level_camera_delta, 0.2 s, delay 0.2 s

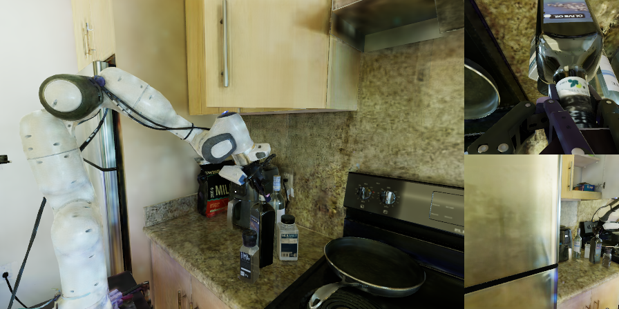R 120 282 826, 40 89 22, -47 -1 88, 33. Camera 546, 0 14 99, 100 1 0

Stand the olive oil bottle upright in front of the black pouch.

R503473500501500497468
